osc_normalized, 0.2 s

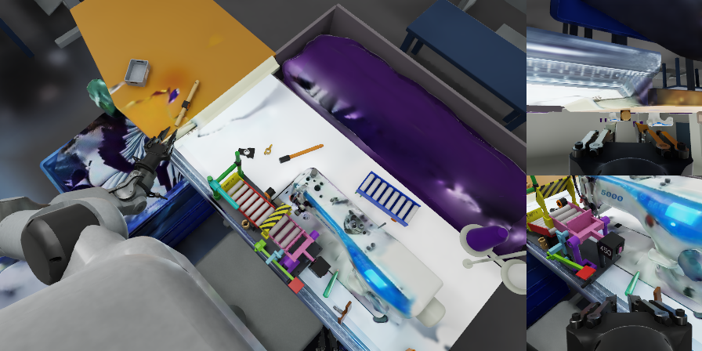R 204 -196 124, 55 51 -66, 68 -74 0, 18. L 291 583 27, 87 44 -24, -45 89 0, 28. Camera 137 -34 1086, 24 25 -94, 73 -69 0

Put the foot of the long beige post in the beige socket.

[0.000, 0.000, 0.000, 0.000, 0.000, 0.000, 0.58, 0.009, 0.001, 0.000, 0.000, 0.000, 0.000, 0.34]
